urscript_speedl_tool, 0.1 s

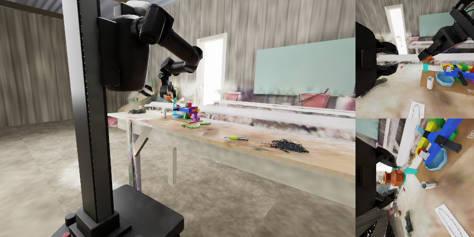R -72 105 1488, 9 72 69, -99 2 10, 74. L -221 64 1506, 60 45 66, -31 89 -33, 28. Camera 258, 0 18 98, 100 0 0

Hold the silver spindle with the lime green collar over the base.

speedl(in_tool([-0.083, -0.005, -0.231, 0.01, 0.03, -0.02]), a=5) # right
rq_move(51) # right
speedl(in_tool([0.000, 0.000, 0.000, 0.00, 0.00, 0.00]), a=5) # left
rq_move(176) # left
